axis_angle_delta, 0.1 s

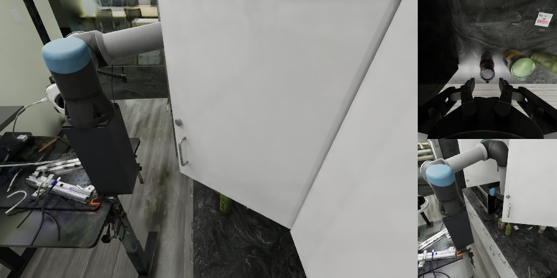R 486 246 208, -23 -2 -97, 1 -100 2, 53. Camera 356 -639 1037, 5 77 -64, 100 -7 0

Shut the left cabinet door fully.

position: -1.9 0.9 3.6; rotation: -0.69 -0.16 0.71 6.2; gripper: 5.3
